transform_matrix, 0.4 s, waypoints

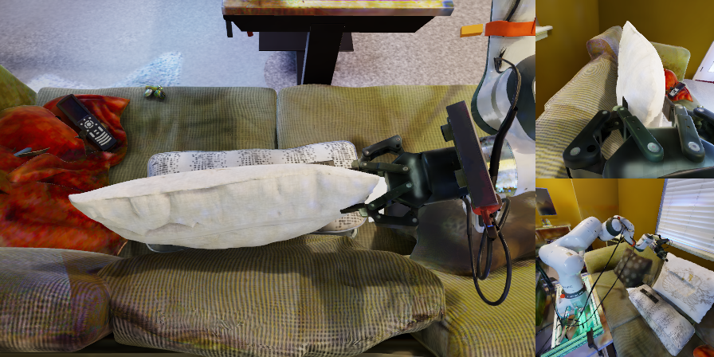R 749 -68 477, 4 -95 -30, -99 -7 10, 52. Camera 982 -187 982, -45 0 -89, 0 100 0
matrix: 0.112 -0.993 0.037 0.749 -0.298 -0.069 -0.952 -0.068 0.948 0.095 -0.304 0.477; gripper: 0.052

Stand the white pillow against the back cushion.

matrix: 0.099 -0.995 0.003 0.735 -0.258 -0.029 -0.966 -0.044 0.961 0.095 -0.260 0.464; gripper: 0.014
